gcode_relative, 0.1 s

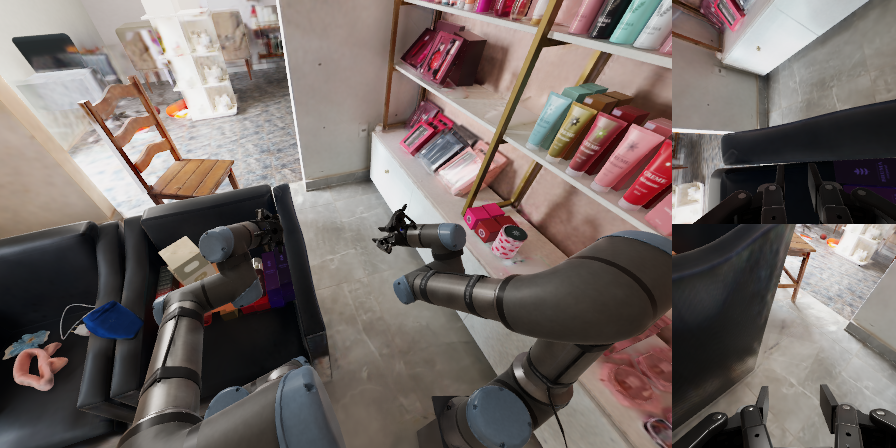R 555 -97 204, 57 57 -60, 81 -51 28, 49. L 510 262 305, 76 -19 -62, -64 -14 -75, 24. Camera -103 35 945, 70 3 -72, 0 -100 -3

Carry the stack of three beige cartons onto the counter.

T1 G91 G1 X2.8 Y27.0 Z5.6 A-0.7 B-0.4 C4.3 S46.0
T2 G91 G1 X-1.5 Y19.1 Z2.7 A0.1 B0.0 C1.7 S24.9
